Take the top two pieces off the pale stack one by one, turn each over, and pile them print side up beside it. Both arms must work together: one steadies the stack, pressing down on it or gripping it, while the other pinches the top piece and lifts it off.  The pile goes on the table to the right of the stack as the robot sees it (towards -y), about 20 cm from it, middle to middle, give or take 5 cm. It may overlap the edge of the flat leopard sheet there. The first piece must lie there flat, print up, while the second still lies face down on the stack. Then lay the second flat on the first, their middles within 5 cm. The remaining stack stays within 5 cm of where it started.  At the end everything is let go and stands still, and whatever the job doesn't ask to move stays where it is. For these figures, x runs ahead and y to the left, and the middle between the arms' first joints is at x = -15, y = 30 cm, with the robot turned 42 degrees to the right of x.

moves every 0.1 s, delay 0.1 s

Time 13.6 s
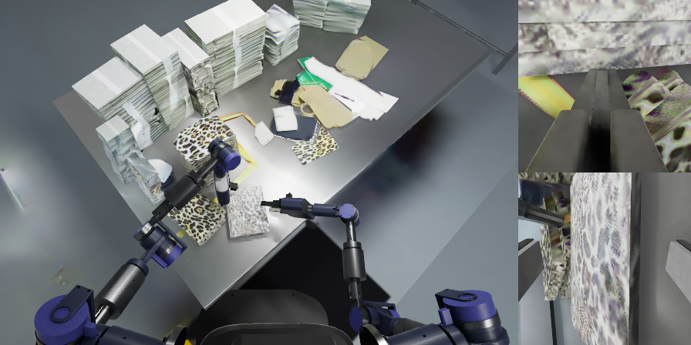C563 R514815374412542523544589507071e588790269 L473818378502598479516479403000e419760328

hold
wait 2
L500501500
L500503500
L500503500
L500503500
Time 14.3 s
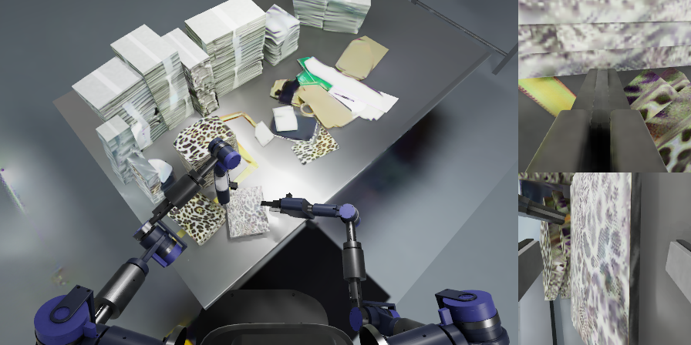C563 R514815374412542523544589507071e588790269 L473818379503598479516479403000e419760329

L500504500
L500504500
L500503499
L500503499
L500503500
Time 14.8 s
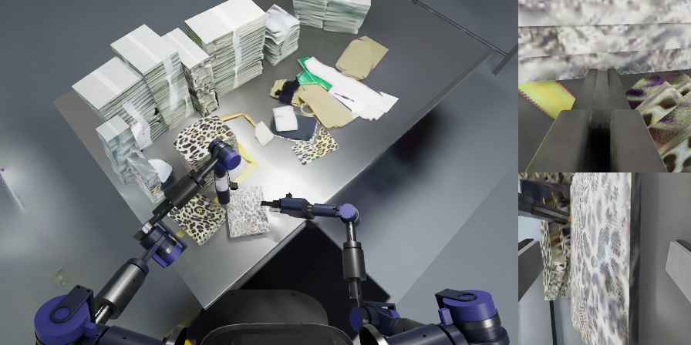C563 R514815374412542523544589507071e588790269 L473820379503598479516479403000e419760328

hold
hold
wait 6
R492501499
R485502499
R484502498e506503500
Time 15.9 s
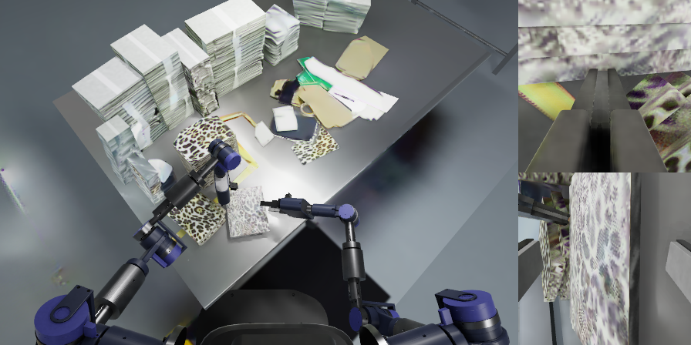C563 R511817373412542523544589507071e588791269 L473820379503598479515479403000e419760328

R486502498e512505500
R493502500
R497500500
R499490500
R500482500e513504504
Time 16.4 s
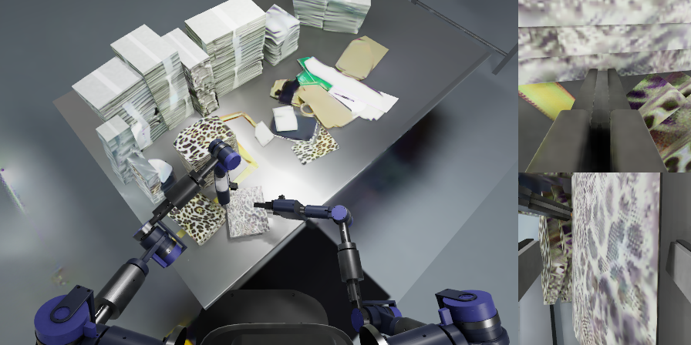C563 R507816373412542523544589507071e589791269 L473820379503598479515479403000e419760328

R500477500e516505506
R501477500
R496482500502500492487
R491488499504500484487
R490494499505500480480e504497521
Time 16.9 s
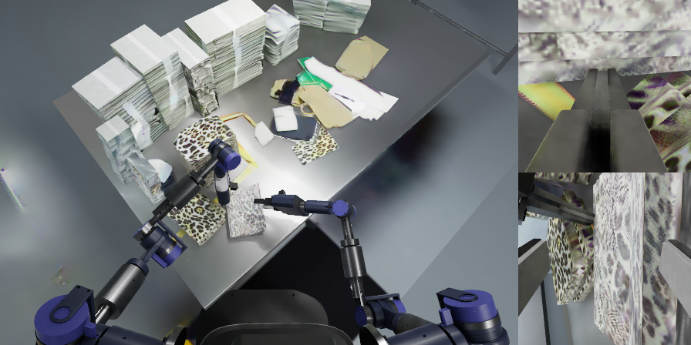C563 R505806373418551524554583508059e592791274 L473820379503598479515479403000e419760328

R491500499504500478484e504496526
R496506500504499477477
R498507501505499478481
R503504502505500478467
R506500501504500477472e494487531
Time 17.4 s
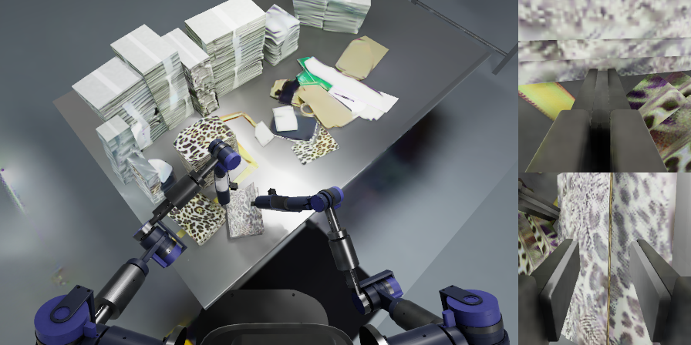C563 R504809372445578529583554513011e590788284 L473820379503598479515479403000e419760328

R503498501503500487490e500492522
R500497501501499497490
R501500501500500500490 L500499500
hold
hold
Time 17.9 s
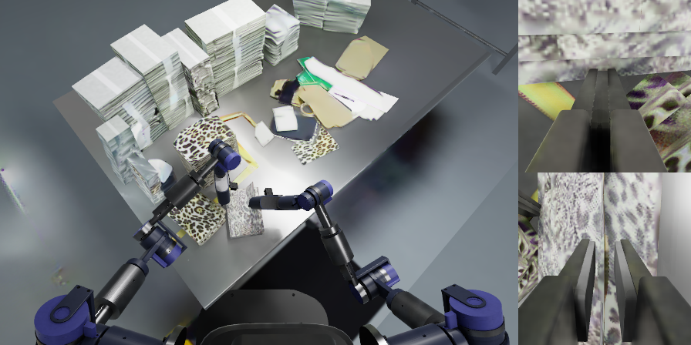C563 R504807372453583530588544515010e588784292 L473820379503598479515479403000e419760328

hold
R501497504501499492490
R502494508503497484490
R504488513504496481490
R507486515505496480490e489473539
R511484517505495480490e493472539
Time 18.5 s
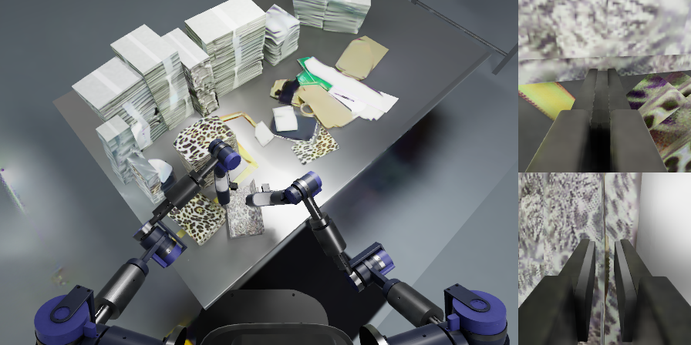C563 R506804377475591533596519521010e584777302 L473820379503598479515479403000e419760328

R515484520505494479490
R517483523507493479490
R519484523508493478490
R523490526507492479490
R526494528507491480490
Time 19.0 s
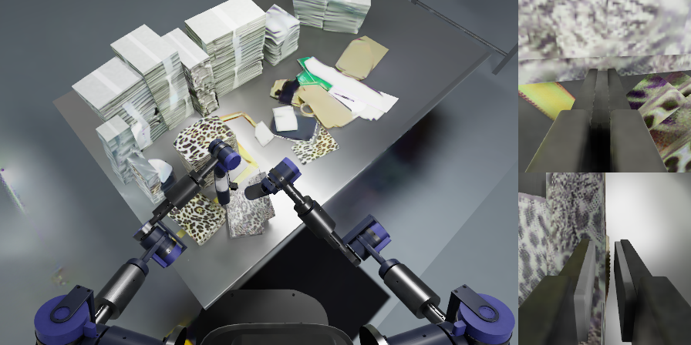C563 R515798388506591542592479534010e581765317 L473820379503598479515479403000e419760328

R530498529508491483490
R533500531508491485490
R535502531507491487490
R535502529506491489490e521509502
R534504526505494491490e519511498
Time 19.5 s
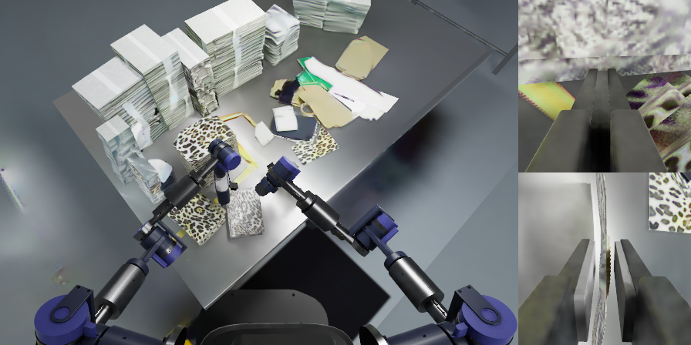C563 R532797403521580556575450544010e588763323 L473820379503598479515479403000e419760328

R531506522504496494490
R515507511503498495490
R502508501502500496490
R488508493
R483508489e482506486
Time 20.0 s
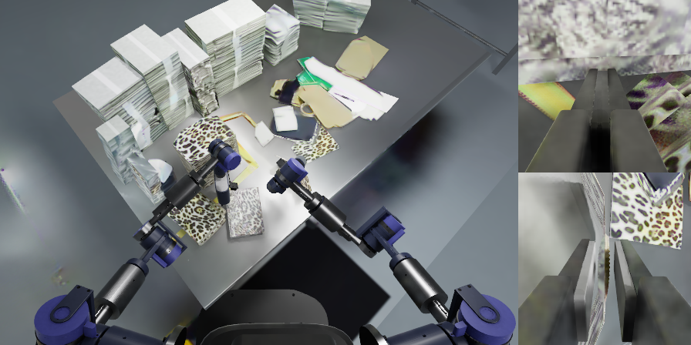C563 R539800408526575561569442543010e592766321 L473820379503598479515479403000e419760328

R479509487e479506484
R477511485
R478513486
R480515487
R484516490
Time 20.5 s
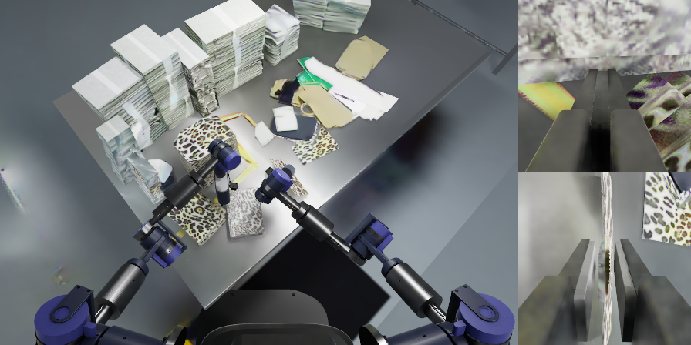C563 R528807402526575560569442543010e584768316 L473820379503598479515479403000e419760328

R487517492
R493517495
R495517497
R496511497500500499535
R497505497500500499535
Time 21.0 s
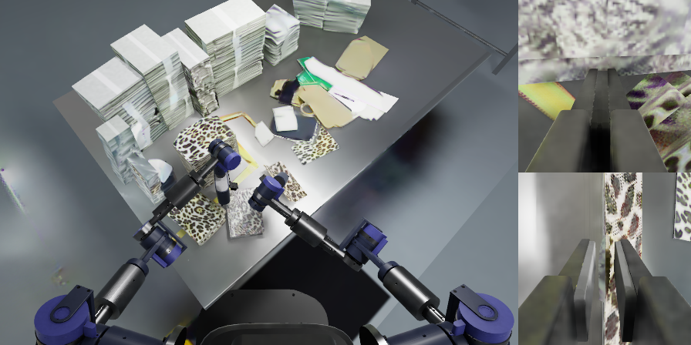C563 R524814399526575560569442543016e581769313 L473820379503598479515479403000e419760328

R498501499501499500522
hold
hold
hold
R497497496
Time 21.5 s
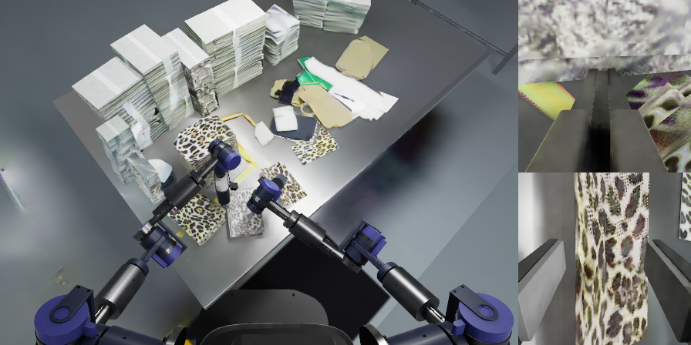C563 R523815398526575561568441543045e580769312 L473820379503598479515479403000e419760328

R494493491
R492486486
R490481483
R495483490496502509525
R500487496493504517525
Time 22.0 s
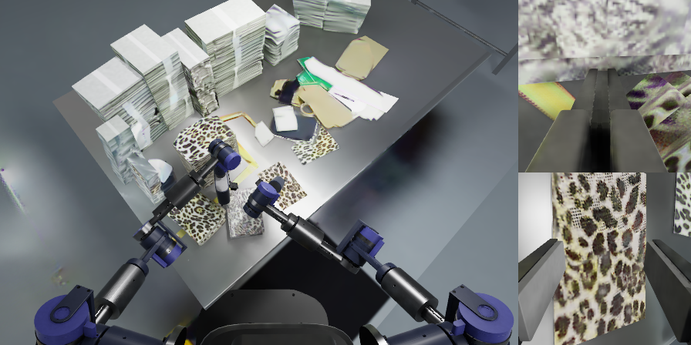C563 R519808392521578559572446545060e580770310 L473820379503598479515479403000e419760328

R506489497491505524509
R507489493490505528500
R509494489489506529500
R509499485489506529500
R507504484489506529500
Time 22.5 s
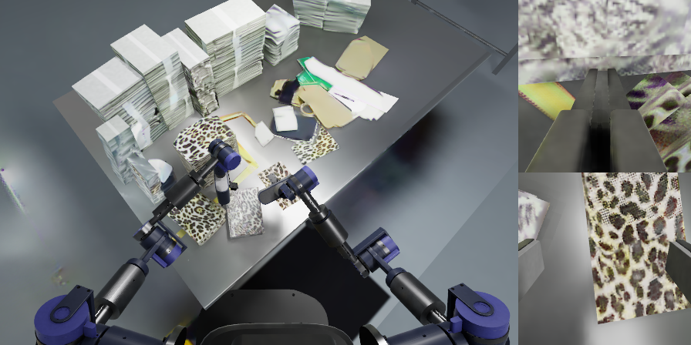C563 R522803387485589543591495542070e592778306 L473820379503598479515479403000e419760328

R506508484489506529500
R504511484488506529500
R503512485488506530500
R501512486489506530500
R499513486489507529500
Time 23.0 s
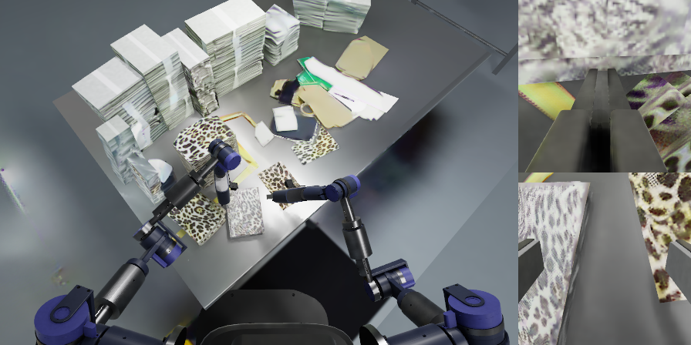C563 R523808380442576530581552528070e601789289 L473820379503598479515479403000e419760328

R496513487488506529500
R493514488488506529500
R491511492490506526500
R490509494491505523500
R483507495495503513500
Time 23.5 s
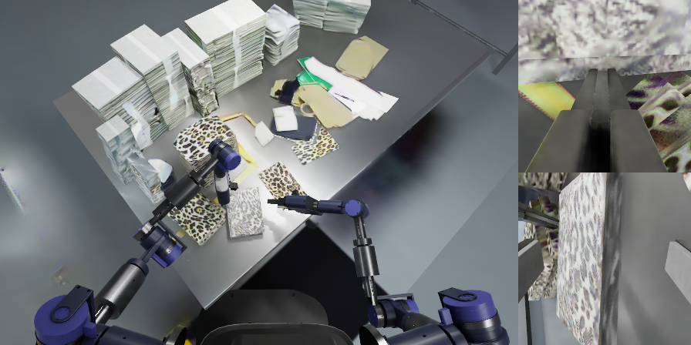C563 R519813375414544525548588508070e602794272 L473820379503598479515479403000e419760328

R475506495498501504500
R477504495
R483502498e500500502
R492501499e504501502
hold
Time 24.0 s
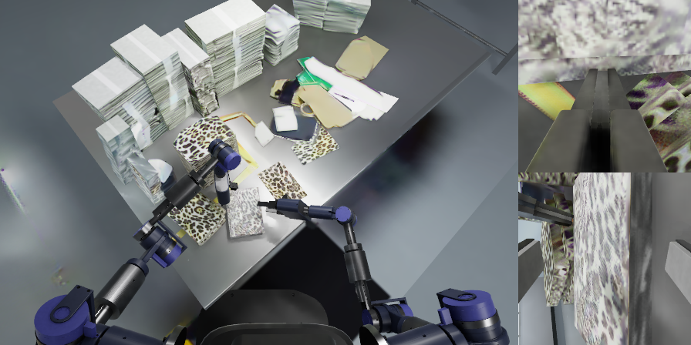C563 R510816373412542525544590506070e598794269 L473820379503598479515479403000e419760328

hold
hold
R494502500
R487503499501499499500
R487503499
R488501499
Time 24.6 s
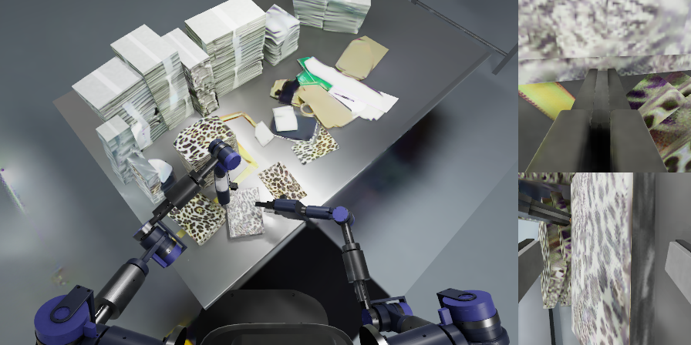C563 R507817373413542525545589507070e598794270 L473820379503598479515479403000e419760328

R493500500e505501503
R496500500e509502504
R500492500
R501483500
R497478500 L500501500
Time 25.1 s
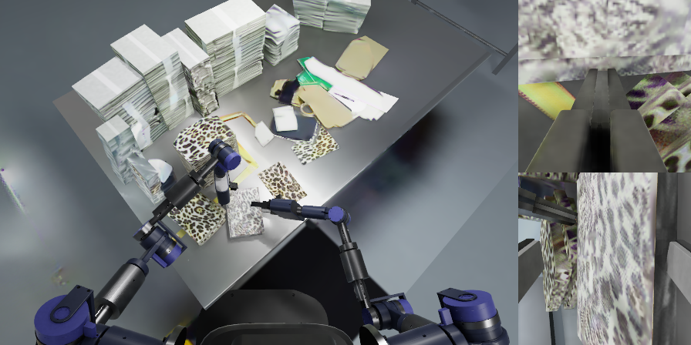C563 R504813373413542525545589507070e598794271 L473820379503598479515479403000e419760328

R494476499
R491481499501500492488
R490488498502500484488e499496520
R490495499504499480480e498494525
R492501500505499478483
